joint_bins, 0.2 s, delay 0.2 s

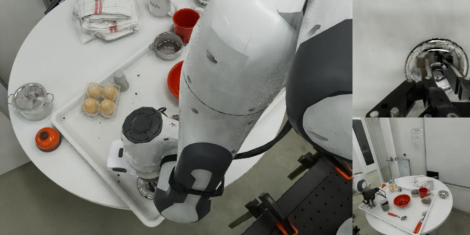R joints 23 42 2 -131 -13 173 -53, 429 234 26, 0 1 -100, -100 -3 0, 23. Camera 223 331 828, 35 -29 -89, -64 -77 0

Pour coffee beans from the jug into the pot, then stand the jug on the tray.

143 110 117 125 124 107 137 70
